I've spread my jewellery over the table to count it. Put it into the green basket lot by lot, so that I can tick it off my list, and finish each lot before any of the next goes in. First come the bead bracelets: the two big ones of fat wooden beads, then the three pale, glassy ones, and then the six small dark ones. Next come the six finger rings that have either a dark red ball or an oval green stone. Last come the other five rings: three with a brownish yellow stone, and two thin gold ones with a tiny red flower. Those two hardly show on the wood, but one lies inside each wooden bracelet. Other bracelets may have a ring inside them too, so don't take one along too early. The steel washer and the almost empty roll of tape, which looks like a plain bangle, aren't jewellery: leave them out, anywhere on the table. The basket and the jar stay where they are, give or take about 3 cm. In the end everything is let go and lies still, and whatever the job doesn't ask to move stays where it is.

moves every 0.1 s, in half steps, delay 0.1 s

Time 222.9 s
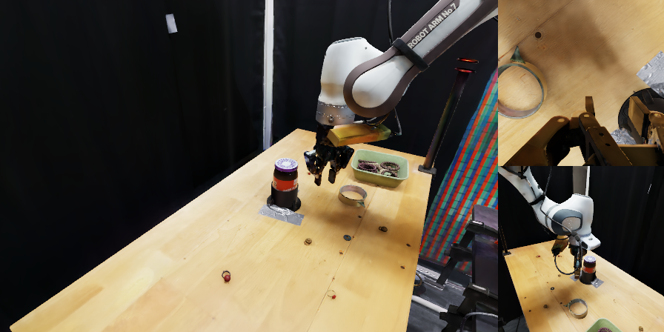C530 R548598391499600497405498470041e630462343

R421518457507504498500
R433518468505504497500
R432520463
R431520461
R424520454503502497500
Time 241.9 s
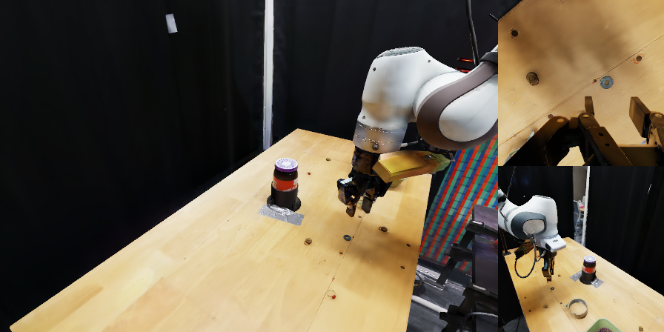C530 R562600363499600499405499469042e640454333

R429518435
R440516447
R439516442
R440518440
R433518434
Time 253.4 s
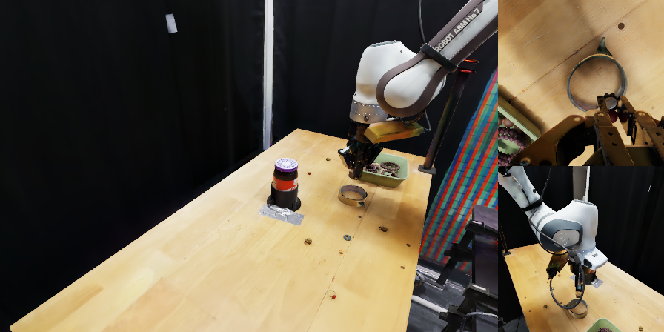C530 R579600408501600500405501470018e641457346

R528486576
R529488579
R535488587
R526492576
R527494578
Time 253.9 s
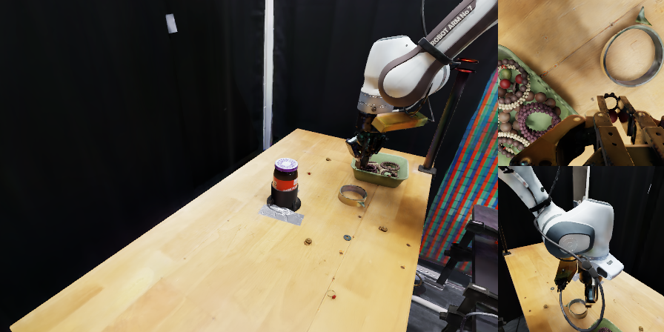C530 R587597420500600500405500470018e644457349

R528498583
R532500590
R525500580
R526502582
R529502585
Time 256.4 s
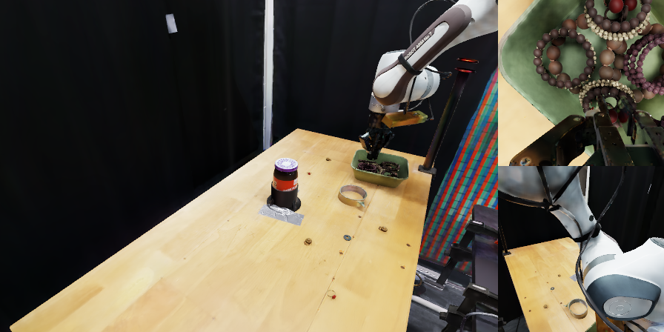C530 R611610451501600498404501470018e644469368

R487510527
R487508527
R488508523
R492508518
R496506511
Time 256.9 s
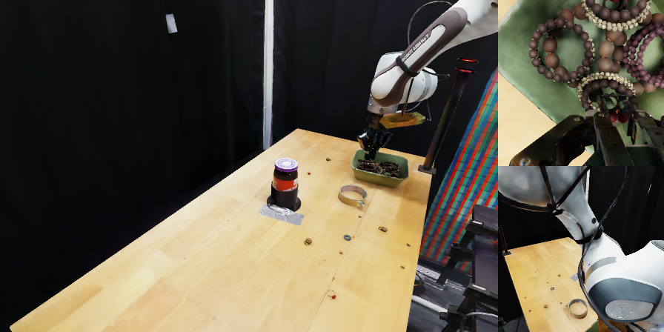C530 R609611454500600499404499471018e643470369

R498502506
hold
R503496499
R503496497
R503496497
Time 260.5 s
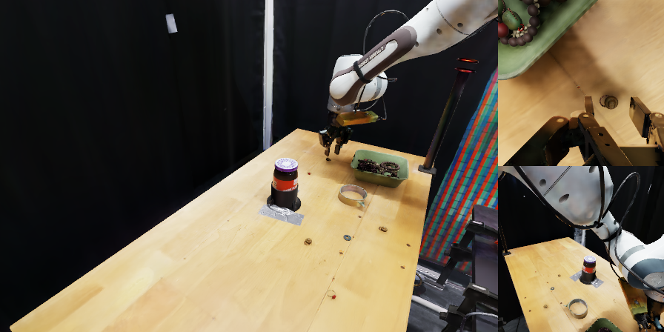C530 R580614467498600499405498469042e631488377

R489532509
R489532507
R489536507
R491532508
R491526510
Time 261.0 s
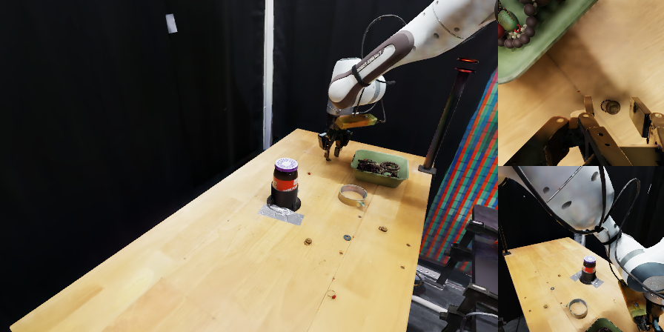C530 R580617467499600499405498469042e630490378

R491522510
R491518510
R491518510
R491518510
R491518508
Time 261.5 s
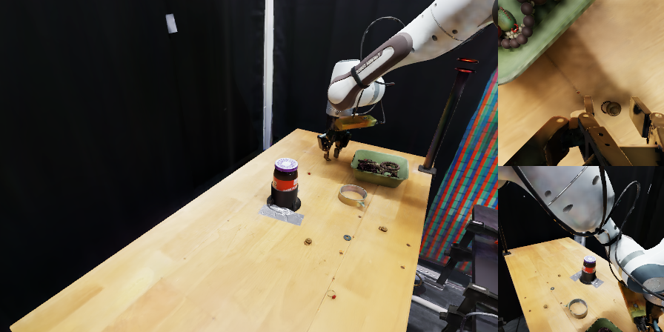C530 R579618467499600499405499470042e630491379

R494514506
R496508505
hold
R502496501
R503494499
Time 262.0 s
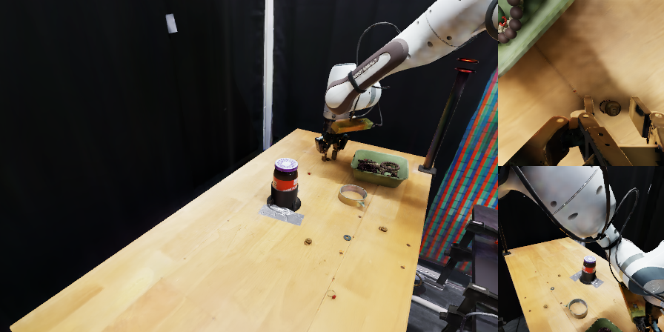C530 R578620468500600500404500471042e629494379

R503496497
R504496495
R504496495
R504496495
R504496495
R504496495
R504496495498500499460
R504496495498500499460
R504496495498500499461
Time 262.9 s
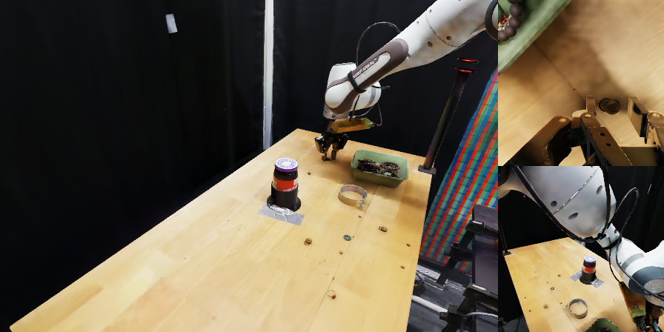C530 R578620468500600500404500471028e629494379

R503496497500500500472
R503498497500500500480
R503498497500500500480
R503500497500500500480
hold
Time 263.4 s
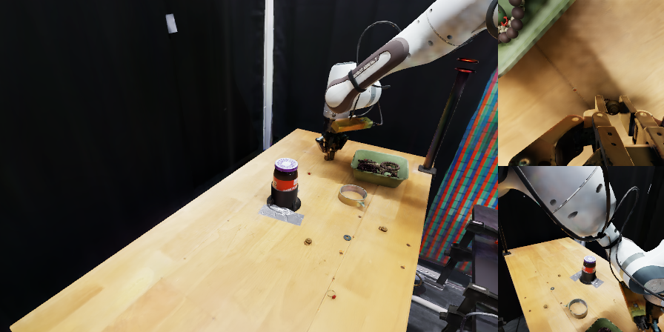C530 R578619468500600499404500471020e629494379

hold
hold
hold
R499484502
R499470502
R506440494
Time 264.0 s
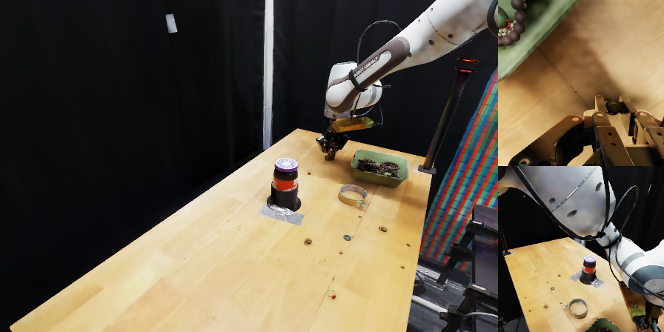C530 R578618468500600500404500471020e630491378

R516418482
R543406453
R568402427
R581422413
R585440408
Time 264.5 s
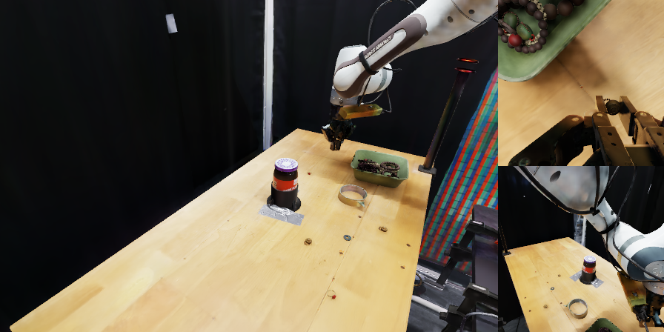C530 R584604462500600499404500472020e634480373

R583458413
R560476440
R558480445
R557482447505496504490
R563478443505498504490
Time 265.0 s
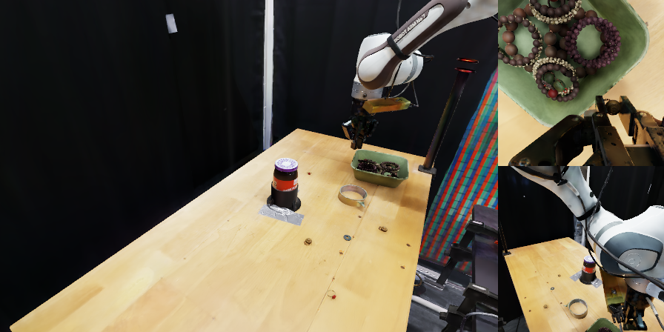C530 R596598448501600497404500472020e642466363

R552480458505498504490
R552480456505498504490
R555484453507496504490
R564486447507496504490
R550488462508498502490
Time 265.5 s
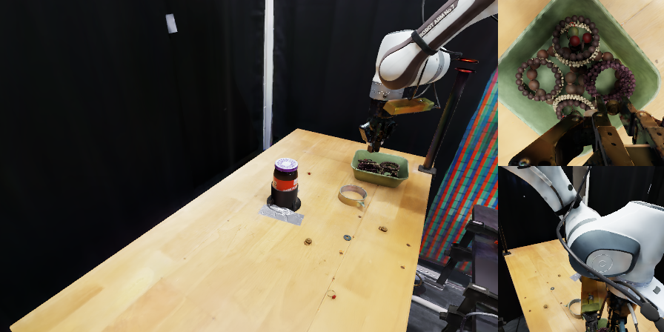C530 R606596437501600497404500472020e647459355

R550502462506498502490
R548516461505498504490
R545526464505498504490
R538538474507498504490
R527540488507498504490
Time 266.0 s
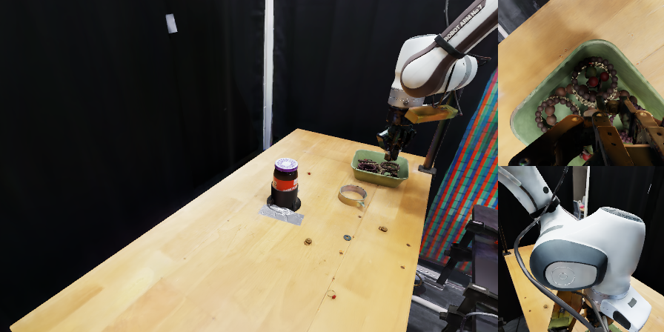C530 R616600427502600497404501471020e651455351

R517538499507498504490
R508526509505500504490
R501526517505500504490
R496526524505500504490
R496528526504500506490
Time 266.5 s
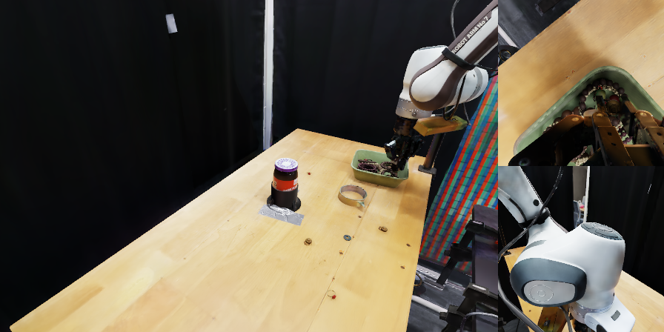C530 R618605423502600497404501471020e651456351

R494530525504500506490
R494524525504500506490
R494522525505500504490
R492522525505500504490
R492524525505500504490
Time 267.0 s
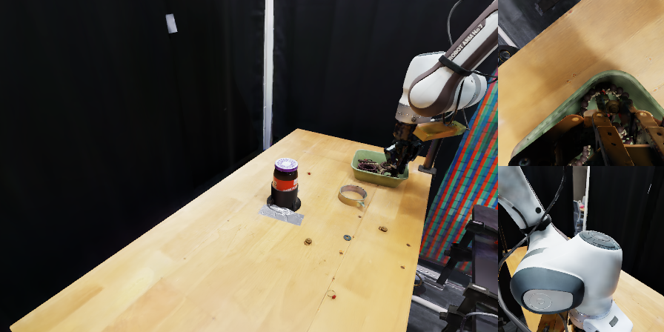C530 R619608423502600497404501471020e650457353

R492522525504500506490
R490518524504500506490
R489512526504500506490
R489508526504500506490
R491506527504500506490
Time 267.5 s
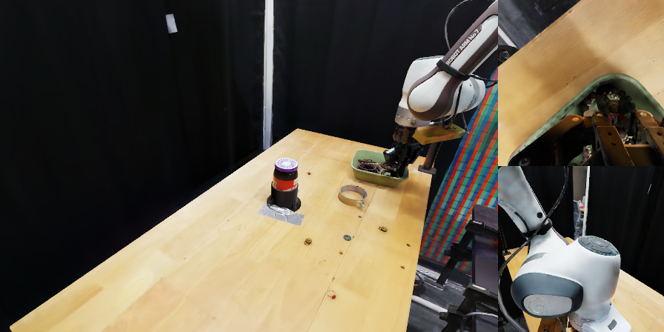C530 R619610422502600497404501471020e649458354

R491506527504500506490
R493506523
R494506519
R494504513
R496502507
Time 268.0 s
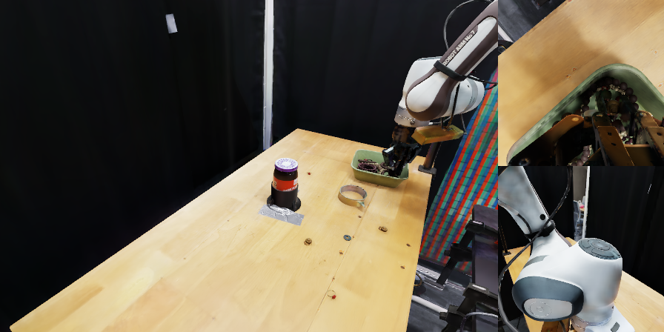C530 R618611425499600499404499471020e649458355

R497500503
hold
hold
hold
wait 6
R501498496501500498514
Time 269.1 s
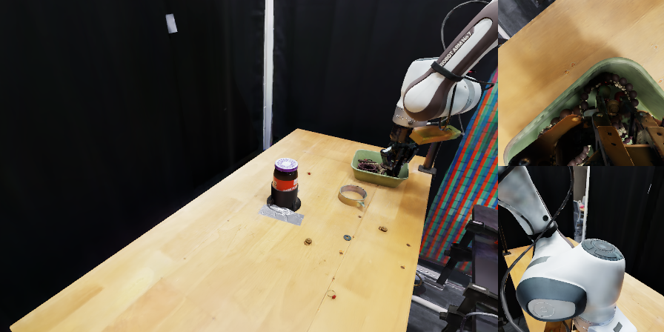C530 R618611426499600500404499471020e648459356

R501496496501500498509
R502480494501500498509
R502466492
R485438495501500498511
R466416493499500497512
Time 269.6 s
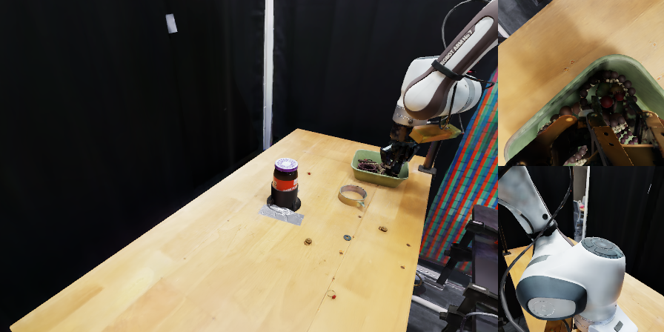C530 R616608427499600500405499470036e649458354

R441424500499502497509
R422442508
R413464516
R431486513497502495500
R431502519496502494500
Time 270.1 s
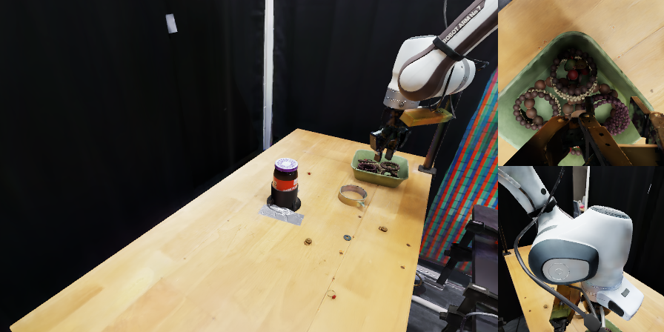C530 R604597428497600501405498470041e649456350

R426514526496504494500
R414520531496504492500
R426522528498504493500
R421524529498502493500
R420524531498502493500
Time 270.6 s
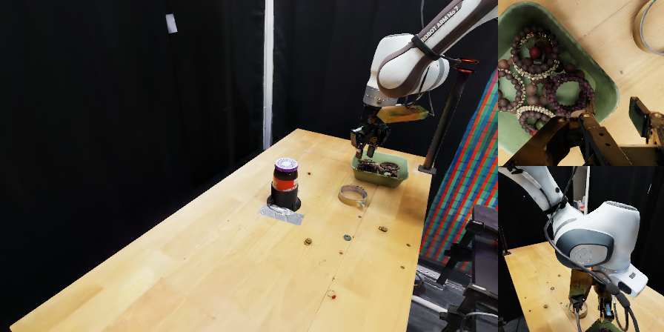C530 R590598432497600501405497470041e643460354

R414522533498502493500
R427518529498502493500
R423522530498504493500
R420524531498504493500
R411526534498504493500
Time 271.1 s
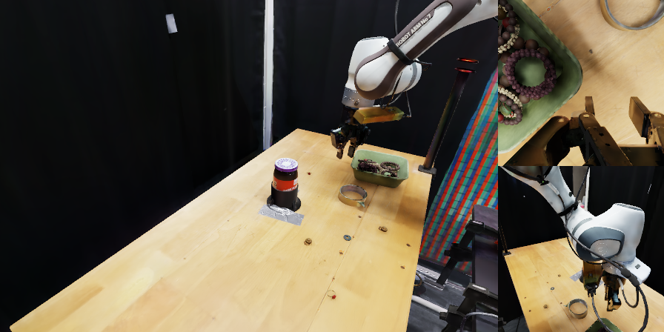C530 R576600436497600500405497470041e636466359

R426526528498502493500
R425534530498502493500
R425544530498502493500
R420548533501502492500
R439542526501502492500
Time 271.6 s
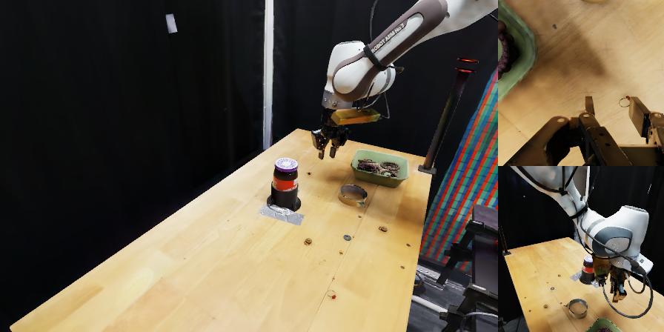C530 R562603440496600500405496470041e630474363

R449550521501502492500
R463554517500504494500
R470556515500504494500
R479544512500504494500
R485542508500502494500
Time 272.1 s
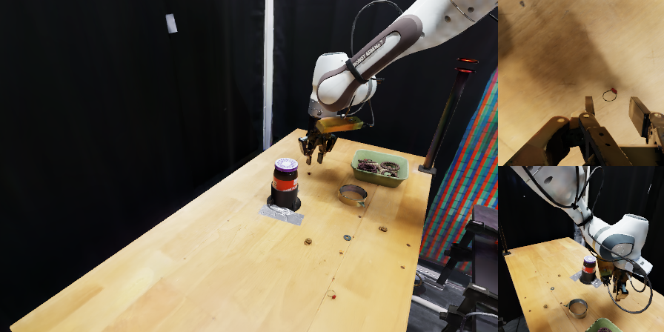C530 R556611443497600499405497470041e625482367

R488538504500502494500
R491536503500502494500
R493534502500502494500
R493528502502502494500
R493528502502502494500
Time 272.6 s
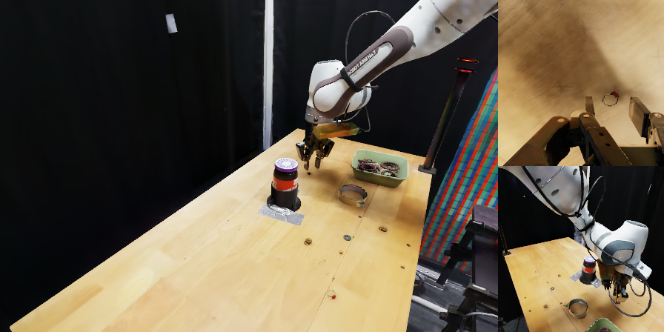C530 R555615443498600499405497470041e623486369

R493528502502502494500
R495530503
R495528503
R494522504
R494518504
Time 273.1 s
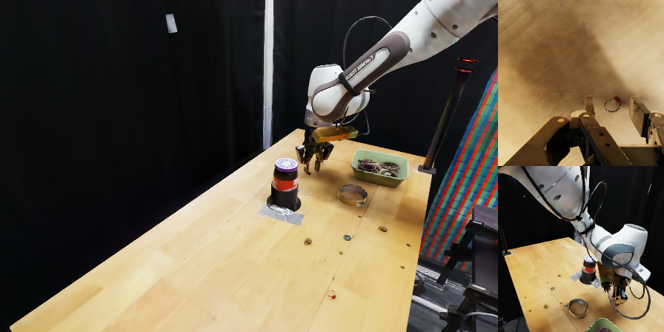C530 R555618443498600498405498470041e622488369

R492514504
R494512504
R494512504
R495512503
R497510503
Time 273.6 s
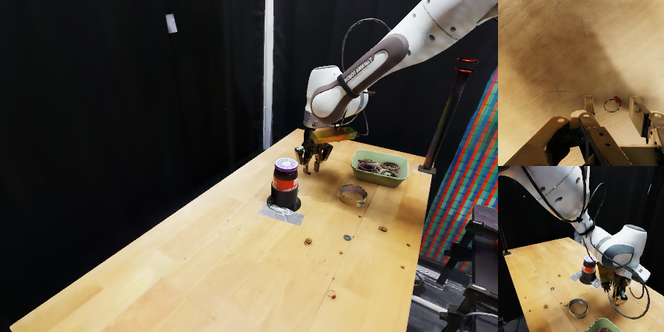C530 R554619443499600499404499470041e622489370

R499506502
R501500504
R503498503
R503496503
R504498499
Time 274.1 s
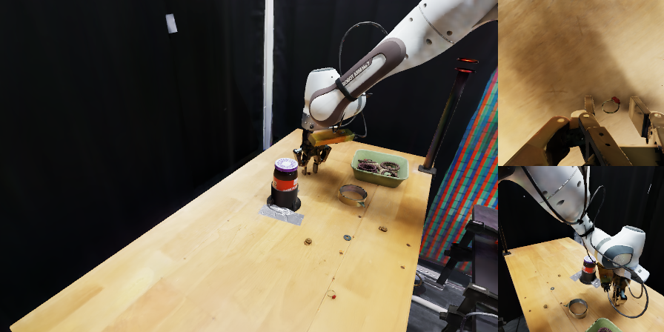C530 R554620444500600500404500471041e621490370

R503498497
R501498496
R501498496
R503498497
R503498497
R503498497
R503498497500500500460
R503498497500500500460
R503498497500500500462
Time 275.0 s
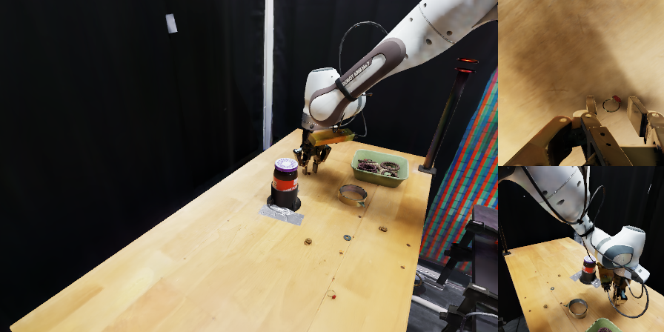C530 R554620444500600500404500471027e621490370

R503498497500500500473
R503498497500500500483
R503498497500500500483
R503498497500500500483
hold
hold
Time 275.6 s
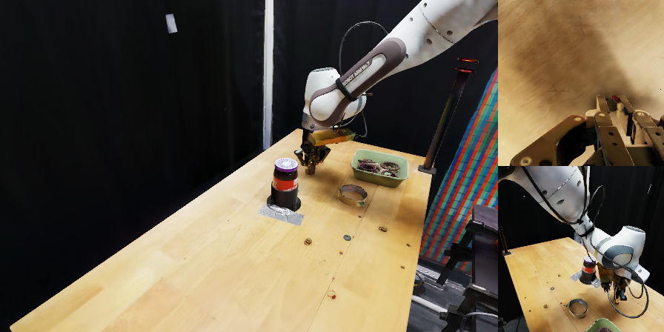C530 R554620444500600500404500471017e621490370

hold
hold
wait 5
R497486501
R497472501
R513446504
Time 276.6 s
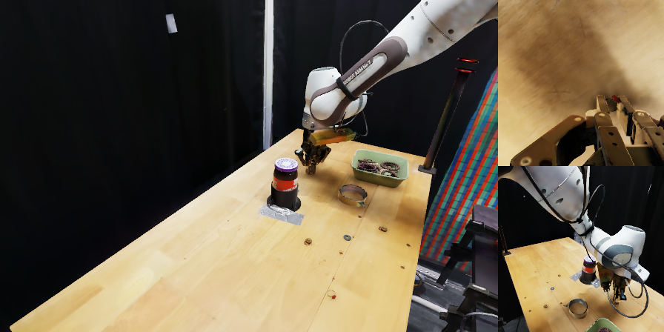C530 R554619444500600500404500471017e622488369

R530426506
R558426509
R579430509
R592440507494498498490
R601452508492496498490
